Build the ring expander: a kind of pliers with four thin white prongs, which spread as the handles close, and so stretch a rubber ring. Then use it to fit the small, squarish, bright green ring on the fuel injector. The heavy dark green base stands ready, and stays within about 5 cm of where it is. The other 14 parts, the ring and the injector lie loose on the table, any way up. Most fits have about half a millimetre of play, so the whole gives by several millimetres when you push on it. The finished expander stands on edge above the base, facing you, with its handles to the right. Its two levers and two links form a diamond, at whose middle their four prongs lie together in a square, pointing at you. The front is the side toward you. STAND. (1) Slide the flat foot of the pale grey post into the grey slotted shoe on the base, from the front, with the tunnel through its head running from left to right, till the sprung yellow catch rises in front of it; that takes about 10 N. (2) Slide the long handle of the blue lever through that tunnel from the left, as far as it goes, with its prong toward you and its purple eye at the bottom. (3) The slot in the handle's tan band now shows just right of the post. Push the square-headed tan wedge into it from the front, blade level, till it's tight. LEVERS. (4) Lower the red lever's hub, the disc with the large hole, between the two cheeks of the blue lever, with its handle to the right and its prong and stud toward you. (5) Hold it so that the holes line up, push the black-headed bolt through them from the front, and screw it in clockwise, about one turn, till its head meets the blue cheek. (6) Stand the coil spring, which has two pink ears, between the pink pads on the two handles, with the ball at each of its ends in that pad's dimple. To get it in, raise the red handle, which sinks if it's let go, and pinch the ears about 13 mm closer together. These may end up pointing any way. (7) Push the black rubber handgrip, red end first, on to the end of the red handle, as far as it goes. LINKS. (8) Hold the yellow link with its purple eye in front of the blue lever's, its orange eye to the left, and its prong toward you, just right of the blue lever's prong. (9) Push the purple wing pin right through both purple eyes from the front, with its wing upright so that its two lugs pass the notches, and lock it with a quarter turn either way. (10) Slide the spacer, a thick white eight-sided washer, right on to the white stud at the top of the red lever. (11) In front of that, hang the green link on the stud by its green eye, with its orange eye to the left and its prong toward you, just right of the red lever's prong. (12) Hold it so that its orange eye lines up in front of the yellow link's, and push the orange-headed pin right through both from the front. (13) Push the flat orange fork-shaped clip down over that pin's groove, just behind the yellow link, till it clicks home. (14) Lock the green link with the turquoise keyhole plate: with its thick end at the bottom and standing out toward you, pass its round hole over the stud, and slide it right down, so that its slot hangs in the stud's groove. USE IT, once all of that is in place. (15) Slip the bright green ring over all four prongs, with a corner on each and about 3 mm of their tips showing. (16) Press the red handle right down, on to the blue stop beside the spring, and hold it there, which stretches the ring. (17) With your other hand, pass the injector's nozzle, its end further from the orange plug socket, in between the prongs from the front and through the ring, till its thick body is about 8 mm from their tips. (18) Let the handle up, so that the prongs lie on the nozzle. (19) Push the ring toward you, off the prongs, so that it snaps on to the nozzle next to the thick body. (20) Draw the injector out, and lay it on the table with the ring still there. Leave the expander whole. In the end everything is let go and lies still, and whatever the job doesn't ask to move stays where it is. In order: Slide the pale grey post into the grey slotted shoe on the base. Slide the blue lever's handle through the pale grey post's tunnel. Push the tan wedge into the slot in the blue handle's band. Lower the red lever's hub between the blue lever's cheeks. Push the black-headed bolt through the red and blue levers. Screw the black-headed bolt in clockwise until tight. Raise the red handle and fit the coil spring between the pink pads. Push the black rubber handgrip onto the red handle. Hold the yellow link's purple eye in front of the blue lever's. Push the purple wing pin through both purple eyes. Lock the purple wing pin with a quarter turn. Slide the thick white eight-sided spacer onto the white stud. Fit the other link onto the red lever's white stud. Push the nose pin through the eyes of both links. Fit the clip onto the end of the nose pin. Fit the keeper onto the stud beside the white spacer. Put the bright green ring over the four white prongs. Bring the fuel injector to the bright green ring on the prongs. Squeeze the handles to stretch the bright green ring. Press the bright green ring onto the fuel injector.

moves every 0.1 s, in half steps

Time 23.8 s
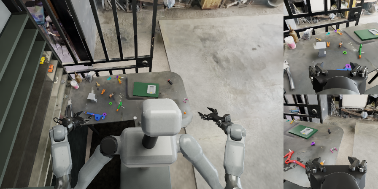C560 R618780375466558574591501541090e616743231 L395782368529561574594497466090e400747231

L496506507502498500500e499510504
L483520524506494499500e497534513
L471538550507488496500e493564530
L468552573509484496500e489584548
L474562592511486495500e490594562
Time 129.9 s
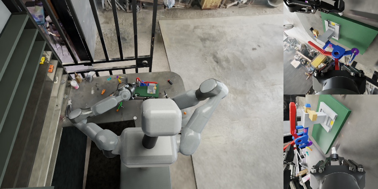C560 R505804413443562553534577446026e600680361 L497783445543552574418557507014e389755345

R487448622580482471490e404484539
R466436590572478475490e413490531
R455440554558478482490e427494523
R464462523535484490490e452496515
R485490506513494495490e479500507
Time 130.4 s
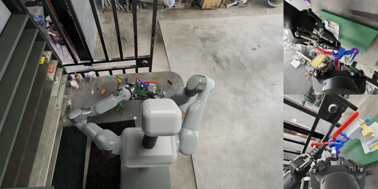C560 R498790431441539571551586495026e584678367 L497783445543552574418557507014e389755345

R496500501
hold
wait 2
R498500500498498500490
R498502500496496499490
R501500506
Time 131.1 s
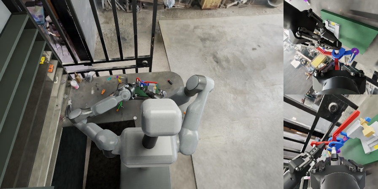C560 R498791431440540570551586495026e583678367 L497783445543552574418557507014e389755345

R502498510
R500500510
R500500510e488496501
R500500508e488496501
R500500510
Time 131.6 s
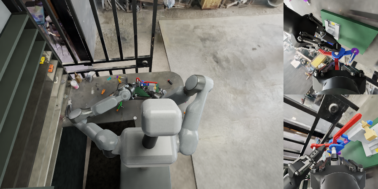C560 R498790434440540569552585495026e582677366 L497783445543552574418557507014e389755345

R502500510
R503500512
R501500512
R500500510
R500500510
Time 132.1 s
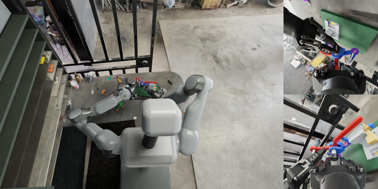C560 R499790436440540570552585495026e582677367 L497783445543552574418557507014e390755345

R500502510
R500500510
R500500510
R499500506
R501500506
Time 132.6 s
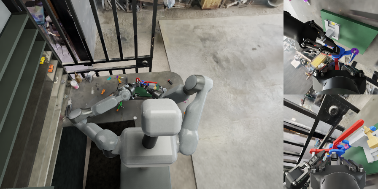C560 R499790439441540570552585495026e581677367 L497783445543552574418557507014e390755345

R501498506500500500490
R501498504
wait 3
L500502500500498498514
L500502500500498498512
L500502500500500500510
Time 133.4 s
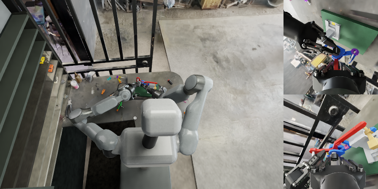C560 R499790439441540570552585495026e581677367 L497783445543552574418557507024e390756345

hold
hold
hold
hold
L491488486
L483478469
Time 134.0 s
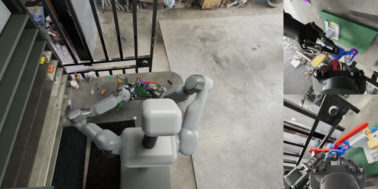C560 R499790439441540570552585495026e581677367 L496783443542552574418557506025e388755343

L477466456
L476462450
L477456454
L480454459
L488450474
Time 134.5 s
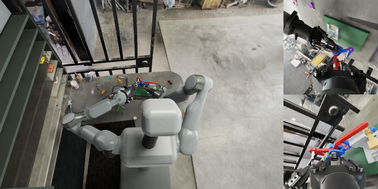C560 R499790439441540570552585495026e581677367 L490773432542552574418557506025e382750336

L492448485
L496464493
L497480497
L500494498
L500494500
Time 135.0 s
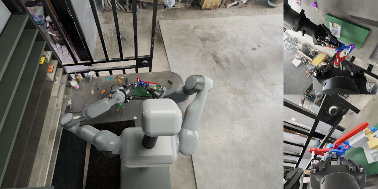C560 R499790439441540570552585495026e582678367 L489768431542552574418557506025e381748335

hold
hold
R500500500502500516490
R498500500501500533490
R500502502501500541490
R502502501501500541490
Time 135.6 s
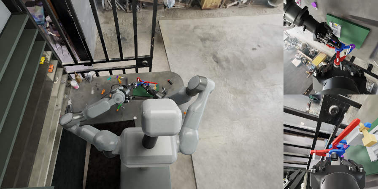C560 R499790439433525570532595497026e589688371 L489767431542552574418557507025e381748335

R502502501501502541490e515572529
R502502501503502540490e499570531
R500504500504500536490
R500504500503500538490
R500504500501500539490
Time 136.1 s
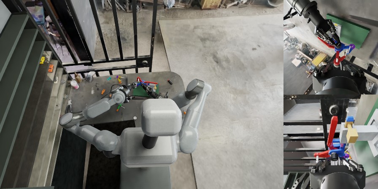C560 R499789439429498570497600499026e593707377 L489767431542552574418557507025e381748335

R500504502501500539490
R500504500501500522490
R500506500500500508490
hold
hold
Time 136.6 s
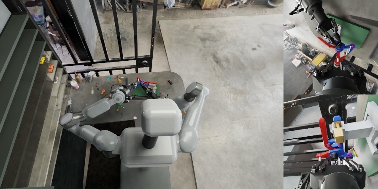C560 R499789439430488570483599500026e594717379 L489767431542552574418557507025e381748336

hold
hold
R500500500500500500514
R500500500500500500513
R500500500500500500511
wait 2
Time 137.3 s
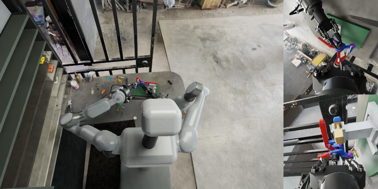C560 R499788439430487570483599500037e594717379 L489767431542552574418557507025e381748336

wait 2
R505502495 L493492497
R510504489 L487482497
R513504487 L481474498
R513504487 L481474496
R513502487 L481474496
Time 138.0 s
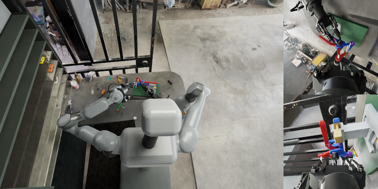C560 R501789437430487570483598500037e596717378 L486762429543552574418558507025e379745333

R510502491 L485482497
R508498492 L485482499
R510492489e519496492 L485480497
R512490489e522494489 L481474498
R512490491 L481476496
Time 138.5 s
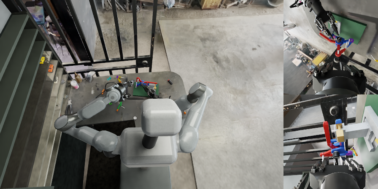C560 R503788435430487570483599500037e599716376 L482757429543552574418558507025e377743330

R510490491 L481476496
R508494492 L487482497
R507486494492502502500 L494490499
R505476495487504505500
R503476495489502505500
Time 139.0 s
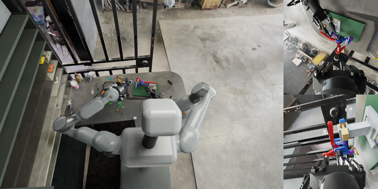C560 R505784433431490571481598495037e602712374 L480754428543552574418557507025e376741328

R500484498479504509500
R499490502470508511500
R494484499467508516500
R496482499467508516500
R496484499467510516500
